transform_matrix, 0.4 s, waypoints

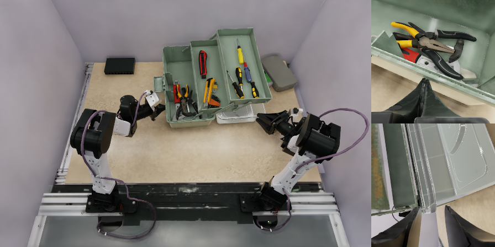R 353 -327 96, 81 57 -14, -11 -8 -99, 30. L 414 104 90, 51 -84 -17, -86 -50 -10, 0. Camera -161 15 972, 48 -1 -88, -1 -100 0
right matrix: 0.580 -0.114 0.807 0.353 -0.815 -0.082 0.574 -0.327 0.001 -0.990 -0.140 0.096; gripper: 0.030
left matrix: -0.003 -0.861 0.509 0.414 -0.200 -0.498 -0.844 0.104 0.980 -0.104 -0.171 0.090; gripper: 0.000

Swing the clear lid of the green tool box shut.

right matrix: 0.559 -0.117 0.821 0.360 -0.829 -0.094 0.551 -0.327 0.013 -0.989 -0.149 0.095; gripper: 0.029
left matrix: 0.022 -0.848 0.530 0.418 -0.210 -0.522 -0.827 0.100 0.978 -0.093 -0.189 0.086
